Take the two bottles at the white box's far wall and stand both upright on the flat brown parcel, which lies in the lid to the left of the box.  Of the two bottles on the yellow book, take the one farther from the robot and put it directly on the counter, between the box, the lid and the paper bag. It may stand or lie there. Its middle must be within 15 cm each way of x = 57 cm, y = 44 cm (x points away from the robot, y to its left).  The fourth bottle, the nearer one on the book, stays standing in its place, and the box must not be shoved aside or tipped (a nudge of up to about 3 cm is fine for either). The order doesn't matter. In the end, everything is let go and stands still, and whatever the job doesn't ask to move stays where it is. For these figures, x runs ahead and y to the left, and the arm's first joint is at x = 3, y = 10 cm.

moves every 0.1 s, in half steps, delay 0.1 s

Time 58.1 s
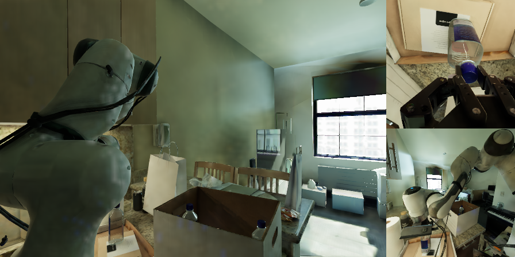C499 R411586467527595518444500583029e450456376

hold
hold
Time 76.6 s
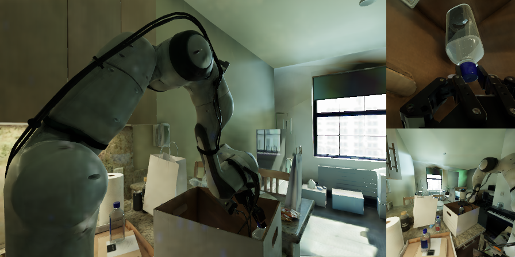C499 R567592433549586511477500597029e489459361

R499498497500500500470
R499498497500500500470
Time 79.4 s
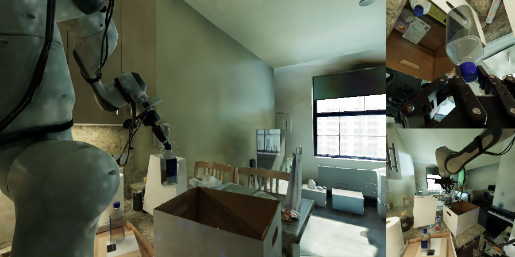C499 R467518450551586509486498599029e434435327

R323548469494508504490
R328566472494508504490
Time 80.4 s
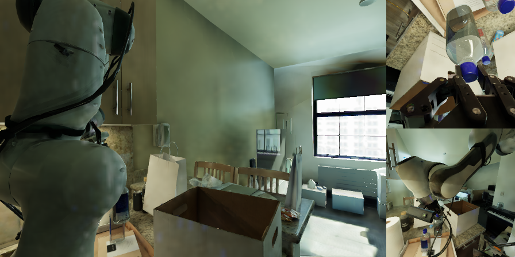C499 R423560446551586507491498600029e443441354

R490658493494500504490
R493632492
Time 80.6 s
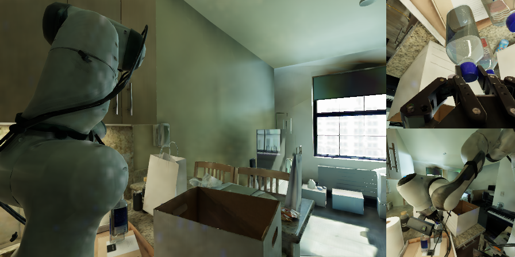C499 R423570446551586506492498600029e446445361

R494592495
R495560497
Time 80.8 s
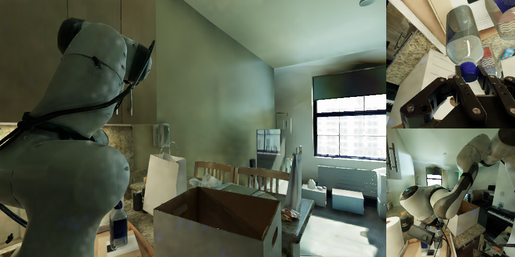C499 R423582445550587504492499600029e448450369

R493530501
R495510502
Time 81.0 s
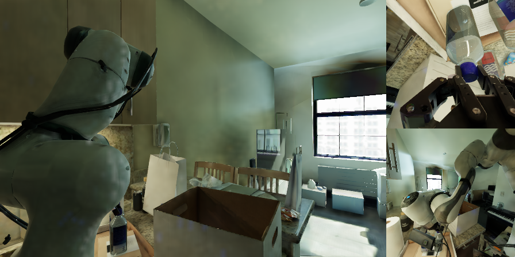C499 R422586445549587504492500600029e448452371

R495500502
R496498500
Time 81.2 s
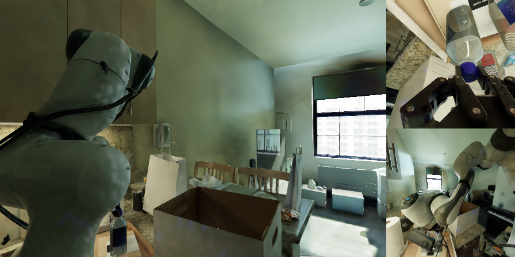C499 R422586445549587504492500600029e448452372

hold
hold
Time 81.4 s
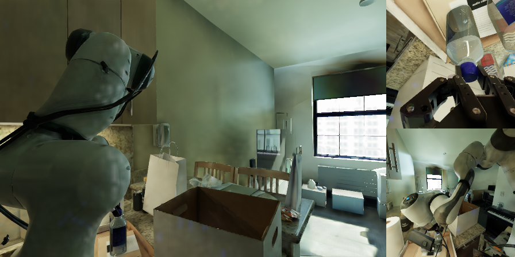C499 R422586445549587504492499600029e448452372

hold
hold
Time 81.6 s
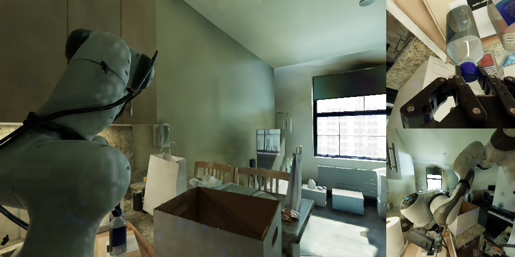C499 R422586445549587504492499600029e448452372

hold
R503498497
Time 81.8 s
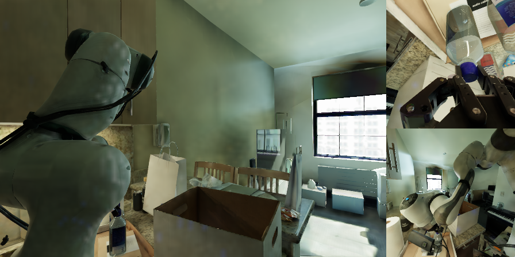C499 R421586445549587504492500600029e448452372

R503498497
R503498497
R503498497
R503498497498500499528
R503498497498500499528
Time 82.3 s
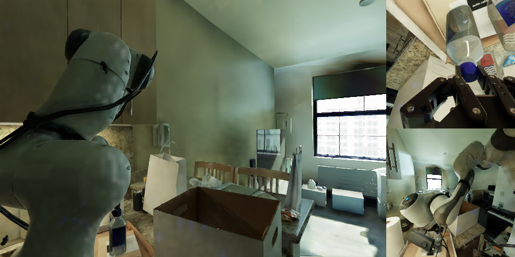C499 R421586445549587504492500600029e448452372

R503486497498500499528
R501472498498498499521
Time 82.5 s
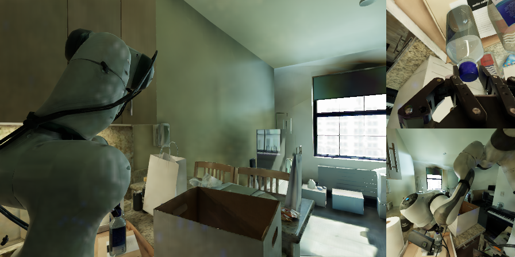C499 R422586445549587504492500600041e448452372

R501446498498500499516
R502422496498500499507
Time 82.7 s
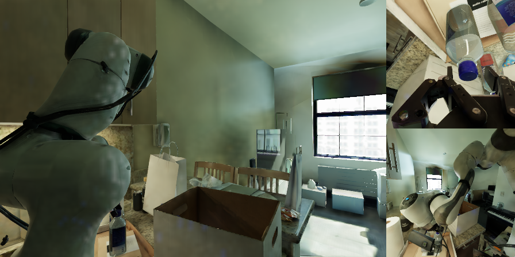C499 R422585446550587505491500600056e448452372

R501396494498502499522
R500378491499502502518
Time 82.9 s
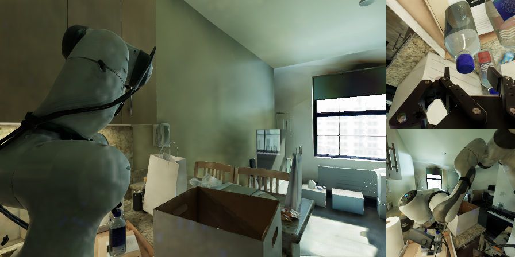C499 R422579446550586505490500600064e447449368

R501384489499502502524
R504394486497502501515
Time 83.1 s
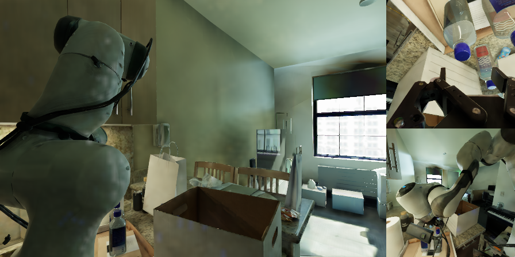C499 R421573447550586505490499600077e446447364

R505430485497502501506
R505462485
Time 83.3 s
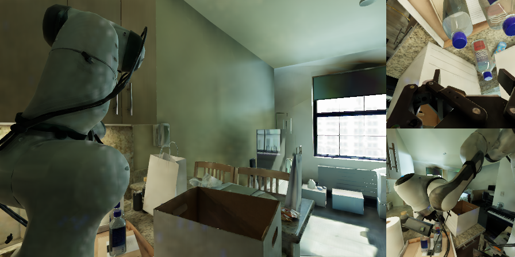C499 R421564447550586506490499599088e444443359

R503486484
R504498482495504502500
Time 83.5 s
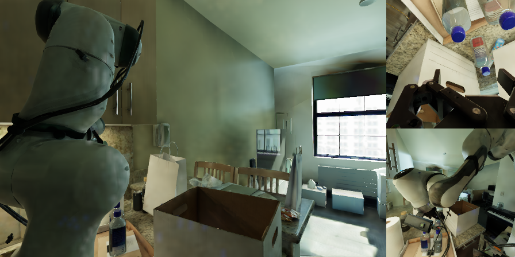C499 R421562447551586507490498599088e443443357

R504500482495504502500
R501500483495504502500
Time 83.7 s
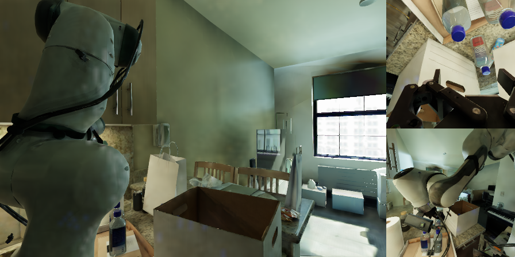C499 R422562447551586507490498599088e443442357

R500500487
R500498491
